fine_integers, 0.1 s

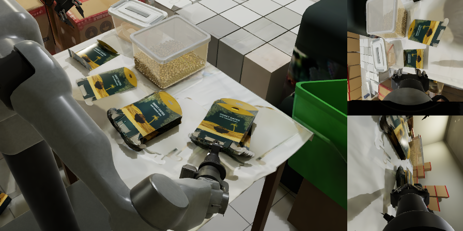R 489 -287 72, 73 58 -36, 35 14 93, 7. L 439 479 174, 38 5 -93, -92 -10 -38, 59. Camera -142 -837 1033, 45 54 -71, 77 -64 0
48891,-28733,7182,11034,20041,14481,680,43932,47927,17356,-21005,18911,-3641,5896

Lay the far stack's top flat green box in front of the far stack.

48875,-28974,11120,10945,20027,14432,0,43951,47926,17343,-20990,18910,-3652,5920
